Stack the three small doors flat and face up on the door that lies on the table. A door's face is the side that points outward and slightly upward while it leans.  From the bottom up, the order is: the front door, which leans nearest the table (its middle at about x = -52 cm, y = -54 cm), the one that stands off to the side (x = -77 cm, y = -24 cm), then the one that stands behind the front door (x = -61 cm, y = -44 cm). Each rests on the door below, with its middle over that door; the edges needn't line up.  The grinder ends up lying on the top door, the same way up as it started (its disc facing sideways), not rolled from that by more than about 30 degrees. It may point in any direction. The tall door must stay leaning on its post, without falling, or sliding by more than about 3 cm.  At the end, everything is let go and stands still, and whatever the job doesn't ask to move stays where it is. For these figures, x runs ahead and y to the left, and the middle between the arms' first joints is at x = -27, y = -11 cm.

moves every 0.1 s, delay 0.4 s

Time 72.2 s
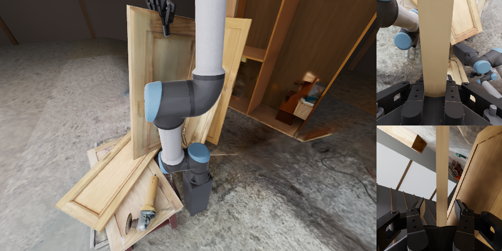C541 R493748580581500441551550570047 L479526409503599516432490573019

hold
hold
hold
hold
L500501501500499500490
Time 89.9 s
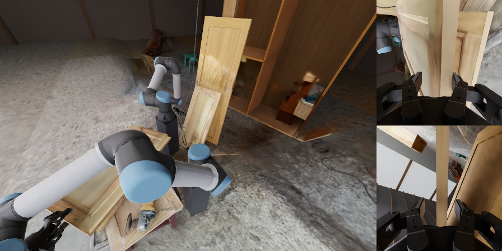C541 R493748580581500441551550570047 L377673310507554584478583448047

L505531498
L505531498
L505532499
L505532499
L506532499
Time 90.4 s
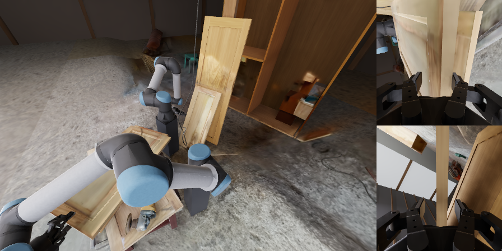C541 R493748580581500441551550570047 L376680309507554584478583448047

L506530499
L504524494
L502518488
L499513483
L498510480
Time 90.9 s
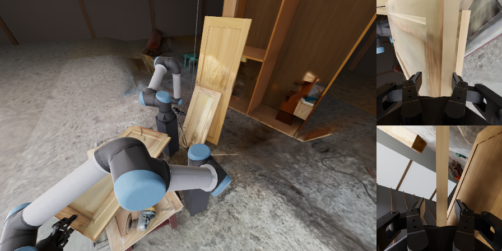C541 R493748580581500441551550570047 L376687309507554584478583448047

L497508478
L498507481
L496493475
L493481469
L492461464495500501530
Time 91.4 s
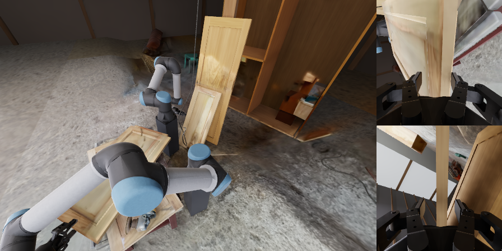C541 R493748580581500441551550570047 L375691305507554584478583449047

L491444461489500503530
L494454470489500503530
L498467479491500502530
L501482488495500500523
L503493494498500499508
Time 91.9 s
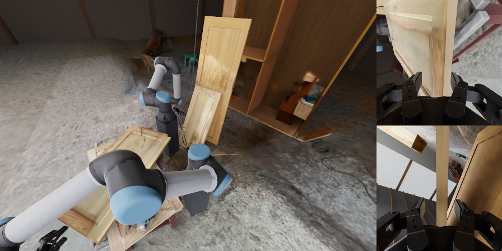C541 R493748580581500441551550570047 L371685297507555583477582447047

L504498497
L505501498
L505502499
L504503499
L503503500
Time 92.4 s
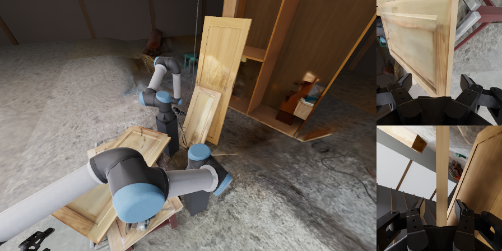C541 R493748580581500441551550570047 L369675291505562578475576441077

L502502500
L501502501
L500502501
L500502501
hold
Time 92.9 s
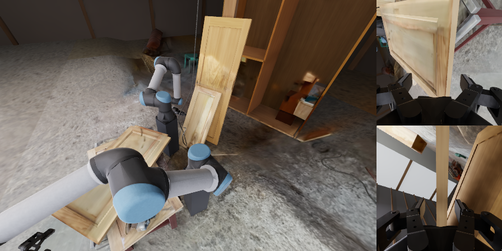C541 R493748580581500441551550570047 L370675290506562578476577441076

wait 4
R505500496
R510499492
R514499489
R517499487
R518499486
R519499485501500500496
R519499485
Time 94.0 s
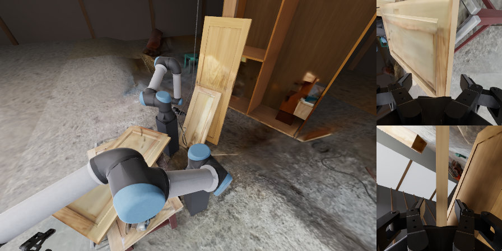C541 R494748579581500441551550570047 L371675291506562578476577441076

R519500485
R518500486
R517500487
R515500488
R514500489
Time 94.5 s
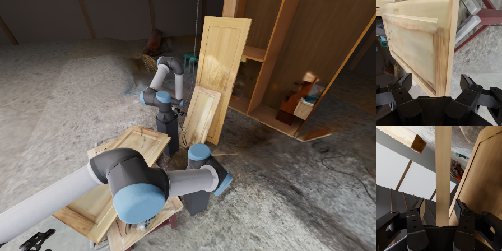C541 R500748575581500441551550570045 L371675291506562578476577441076

R512500490
R511500490
R510501491
R509501491
R508501492
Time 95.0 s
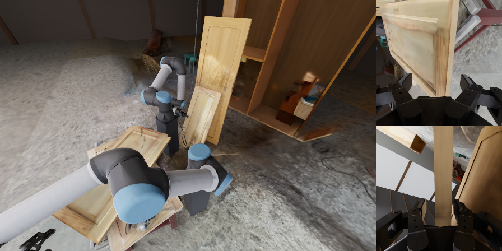C541 R505748572581500441551549571043 L370675291506562578476577441076

R507501493
R506501494
R505500494499500500491
R505500495499500500491
R504500495499500500491
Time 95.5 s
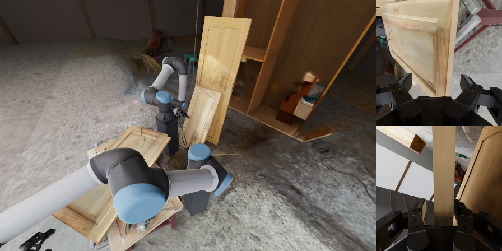C541 R507748570581500441551549571043 L370675291506562578476577441076

R504501495
R504501495
R504501495
R503501495
R502501496500501500466
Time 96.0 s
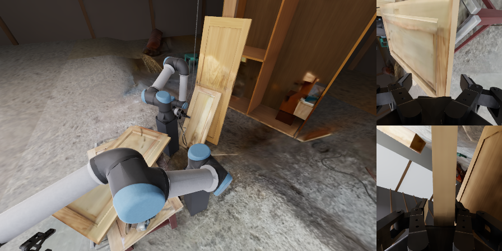C541 R509748569581500441551549570034 L370675291506562578476577441076

R501501497500501500466
R501500498500501500466
R500500498
R500500498500500500475
R500500499500500500479
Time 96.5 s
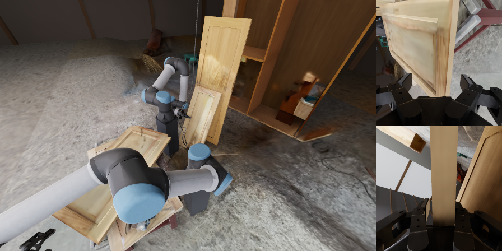C541 R510748568581500441551549570034 L370675291506562578476577441076

R500500499500500500479
R500500499500500500479
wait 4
R499497499
R498494498
R498494498
R499495499
R500496500
R500497502
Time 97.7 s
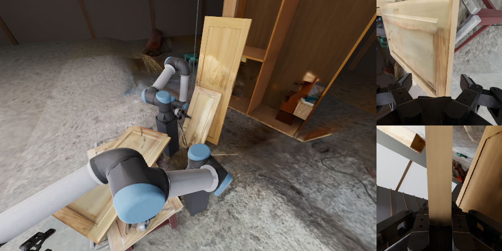C541 R510748567581500441551550570020 L370675291506562578476577441076

R501498502
R501498502
R501498502
R501498502
R500499502
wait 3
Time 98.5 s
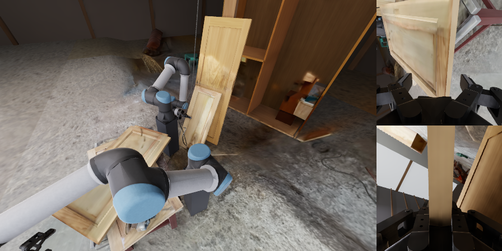C541 R510746567580500441551550570020 L370675291506562578476577441076

hold
R495501504
R490501507
R486500510
R486500509
R484500510
R483500511
R482500512
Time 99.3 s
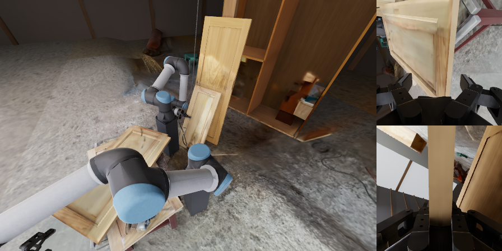C541 R509746568581500441551550570020 L370675291506562578476577441076

R480500513
R480500514
R479500514
R479500514
R479500513
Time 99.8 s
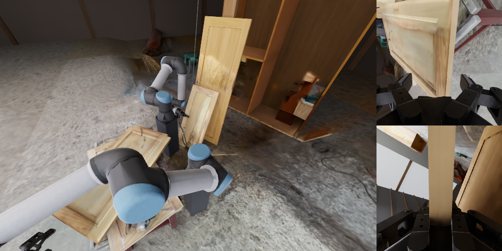C541 R503746571581500441551549570020 L370675291506562578476577441076

R479500513
R479500513
R479500513
R479500513
R479500514
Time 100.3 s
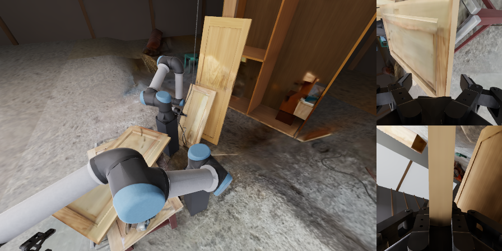C541 R497746576581500441551549570020 L370675291506562578476577441076

R479500514
R479500514
R480500513
R480500513
R480500513
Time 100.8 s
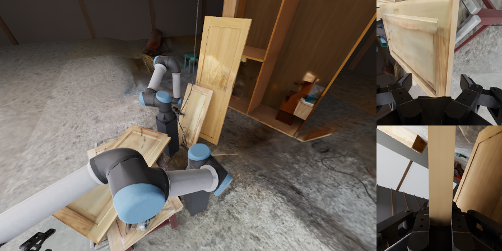C541 R492746579581500441551549570020 L370675291506562578476577441076

R479500513
R479499513
R479499513
R479499513
R479500513
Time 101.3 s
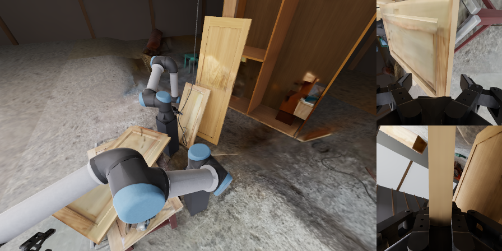C541 R486746584581500441551549570020 L370675291506562578476577441076

R479500513
R479500513
R479500513
R479500513
R479500513
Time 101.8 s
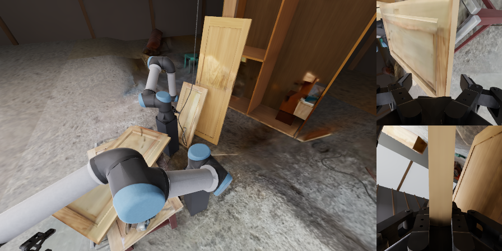C541 R479746588581500441551549570020 L370675291506562578476577441076

R479500512
R479501512
R479501511
R480501511
R480501511
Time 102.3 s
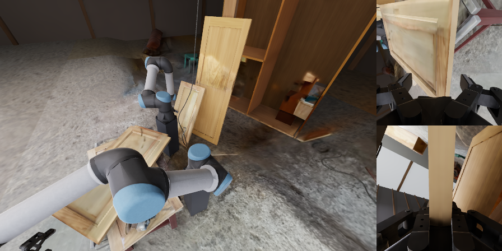C541 R473746592581501441551549571020 L370675291506562578476577441076

R480501511
R479501511
R479501511
R479501511
R479501511
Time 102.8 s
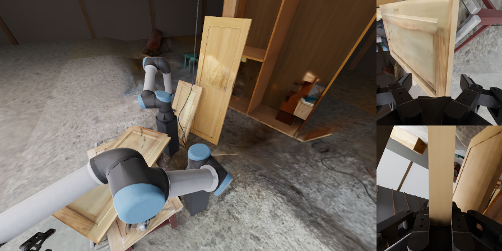C541 R466746597581501441551548571020 L370675291506562578476577441076

R479501511
R480501511
R480501511
R480501511
R480501511
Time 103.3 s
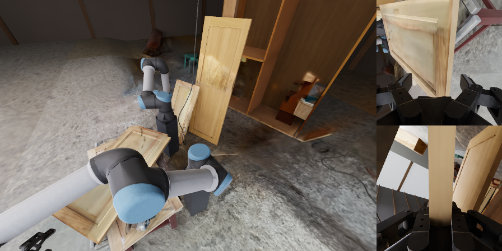C541 R461746601581501441551548571020 L370675291506562578476577441076

R479501511
R479501511
R479501511
R480501511
R480501511
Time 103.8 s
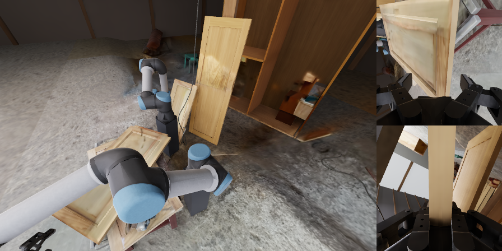C541 R455746605581501441551548571020 L370675291506562578476577441076

R480501511
R480501512
R480501512
R480501512
R480501511
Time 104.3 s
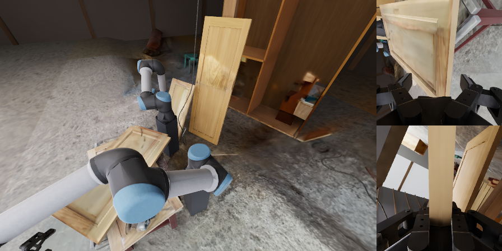C541 R448746609581501441551548571020 L370675291506562578476577441076

R480501511
R480501511
R480501511
R488504512497500501490
R496506513495500502490
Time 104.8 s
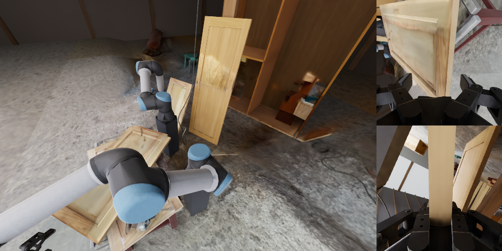C541 R442746614581501441551548571020 L370675291506562578476577441076

R503508515494500503490
R508510515492500504490
R512511516491500505490
R514511516491500505490
R515511516491500505490
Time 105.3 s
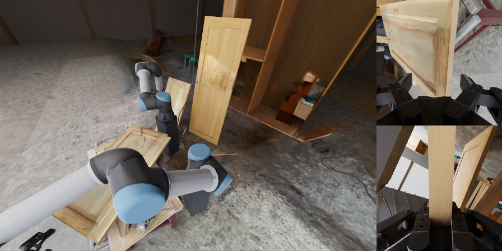C541 R437746618581501441551550570020 L370675291506562578476577441076

R514510514491500505490
R513511514491500505490
R513512513491500505490
R513513513491500505490
R514514513491500505490
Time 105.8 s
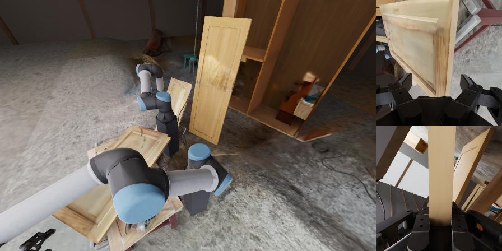C541 R440749623581501441548556567019 L370675291506562578476577441076

R514515514491500505490
R514515514491501505490
R514515514490501505490
R513514513491501505490
R513515512491500505490
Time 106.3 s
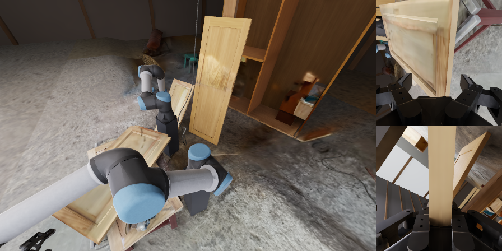C541 R443753628581501442545563563019 L370675291506562578476577441076

R512516511491500505490
R512517511491500505490
R512518511491500505490
R512518511490500505490
R512519512490500505490
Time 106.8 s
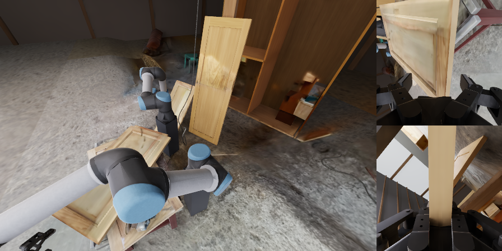C541 R447757633581501441541570558019 L370675291506562578476577441076

R512519512490500505490
R512518511491500505490
R495502512494500504490
R478486513497500504490
R460469514500499504490
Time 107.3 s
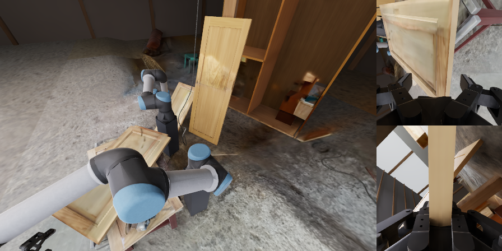C541 R450762637581501442537576553019 L370675291506562578476577441076

R447458514502499504490
R437448513503498505490
R431443512504498505490
R446454508503499504490
R444452505503499505490
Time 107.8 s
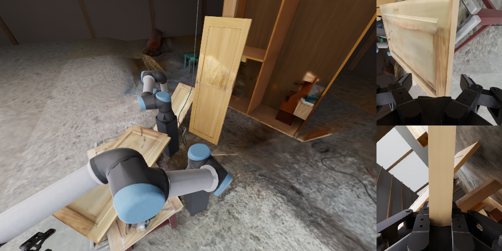C541 R446762641581502442534580550019 L370675291506562578476577441076

R441450503503499505490
R435445500504498506490
R429441498504498506490
R445453497503498505490
R444451494503498505490
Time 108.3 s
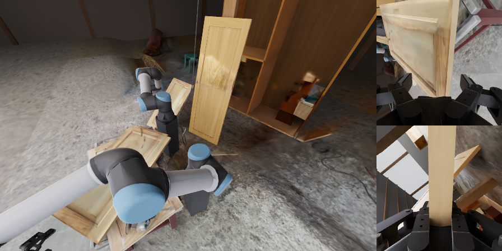C541 R428748645582509443529579554019 L370675291506562578476577441076

R442449491503498506490
R437444487503498507490
R432440483503497508490
R447452486502498506490
R446451482502497506490
